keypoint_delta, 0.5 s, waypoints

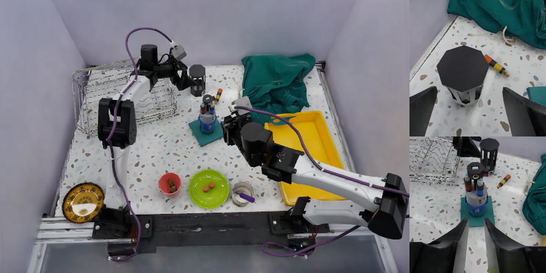R 63 698 447, -39 21 90, 92 0 40, 21. L -66 823 754, 87 29 40, 42 -1 -91, 85. Camera 961, 0 87 49, 100 0 0

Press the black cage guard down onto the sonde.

R500500500496500498504500502 L496502503502499497499496505
